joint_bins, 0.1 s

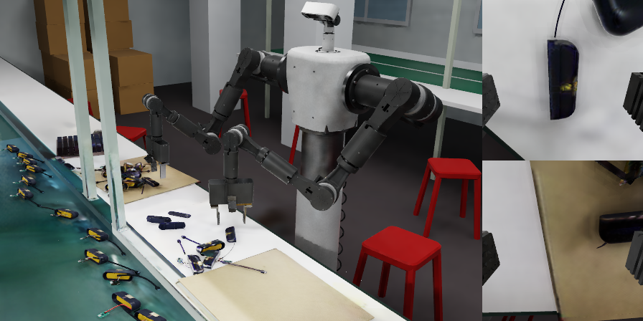R joints -69 74 101 -107 14 130 -6, 488 -442 88, 1 -1 -100, -2 -100 0, 80. L joints -116 -110 141 -89 -9 119 -119, 469 76 79, 0 0 -100, 88 -48 0, 80. Camera 1337 1414 872, -53 -78 -34, -83 56 0

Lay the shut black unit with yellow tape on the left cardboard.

128 128 128 128 128 128 128 255 126 134 135 131 120 120 121 255
